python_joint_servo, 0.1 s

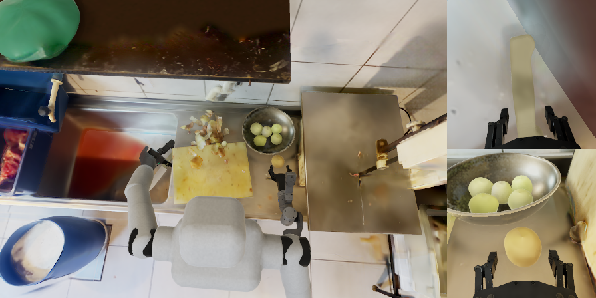R joints -44 15 5 -117 16 6 1, 357 -274 320, 93 6 -36, 6 -100 -2, 72. L joints -44 24 102 -17 -65 19 -28, 433 352 17, 17 -11 -98, -54 -84 0, 54. Camera 44 -17 1550, 30 2 -95, 6 -100 0
right.servo_j([-0.766, 0.263, 0.085, -2.049, 0.285, 0.105, 0.012])
right.gripper.move(0.072)
left.servo_j([-0.765, 0.417, 1.776, -0.299, -1.131, 0.331, -0.497])
left.gripper.move(0.054)

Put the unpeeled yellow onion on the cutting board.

right.servo_j([-0.660, 0.260, 0.050, -1.952, 0.272, 0.107, 0.008])
left.gripper.move(0.055)
